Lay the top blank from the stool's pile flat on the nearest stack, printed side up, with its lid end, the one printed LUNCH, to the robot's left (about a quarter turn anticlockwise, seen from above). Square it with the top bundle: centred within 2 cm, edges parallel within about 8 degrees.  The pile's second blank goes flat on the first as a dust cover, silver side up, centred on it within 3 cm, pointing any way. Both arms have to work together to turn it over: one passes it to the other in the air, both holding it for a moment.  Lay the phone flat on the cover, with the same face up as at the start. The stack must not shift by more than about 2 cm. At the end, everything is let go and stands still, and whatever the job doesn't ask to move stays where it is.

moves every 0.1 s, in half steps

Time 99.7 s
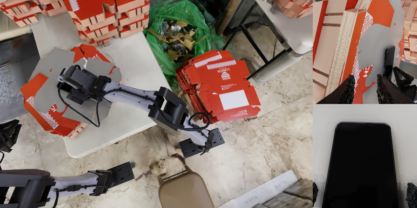C575 R408678321432567530540500592093 L362664278517557580520418554026

R595392456
R569408469
R543446481
R524486488496500493500
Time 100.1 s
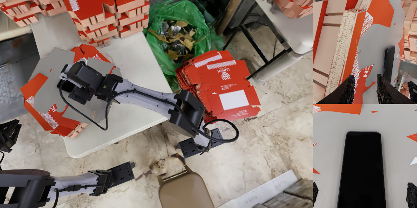C575 R417662317429563531540500592093 L362664278517557580520418554026

R522510489494500490500
R519508491494500490500
R517504490496500493500
R515502492496500493500
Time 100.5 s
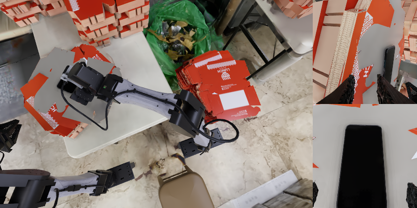C575 R419664317431566530540500592093 L362664278517557580520418554026

R510496494
R507492496
R502484499
R498482499
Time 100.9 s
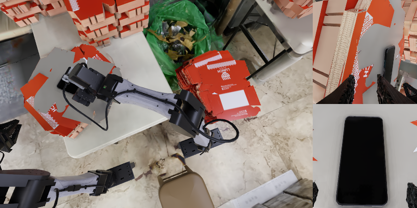C575 R420666316433569529540500592093 L362664278517557580520418554026

R498480499
R498480501502500507500
R498480501503500505500
R496486501
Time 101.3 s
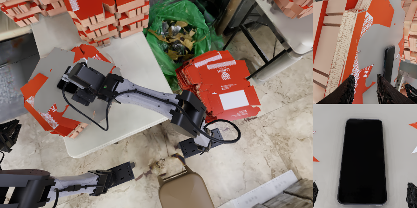C575 R421664316433568529540500592093 L362664278517557580520418554026

R495494503
R495498503
R495498503
R495498503
R495498503
R495498503
R495498503
R495498503
R495498503
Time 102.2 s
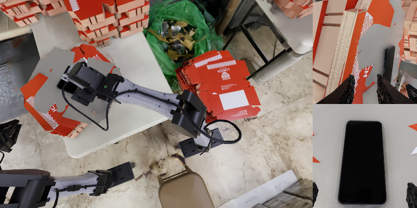C575 R421663316432567529540500592093 L362664278517557580520418554026

hold
R498502501
R498504501
R500506500
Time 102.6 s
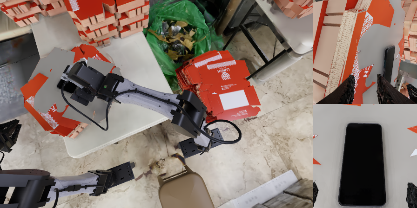C575 R420663316432567530540500592093 L362664278517557580520418554026

R500506500
R500506500
R500508500
R500508500
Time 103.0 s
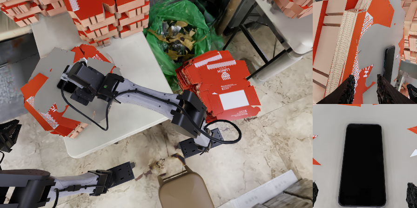C575 R420663316431566530540500592093 L362664278517557580520418554026

R500508500
R500508500
R501508498
R501508498
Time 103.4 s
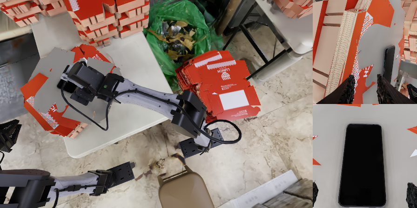C575 R420663316431566530540500592093 L362664278517557580520418554026

R500506500
R501508498
R501508498
R501506498
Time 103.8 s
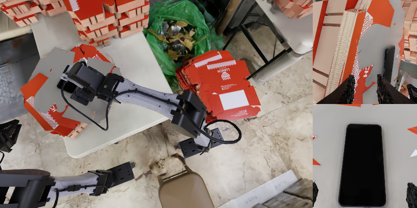C575 R420663316431566530540500592093 L362664278517557580520418554026

done
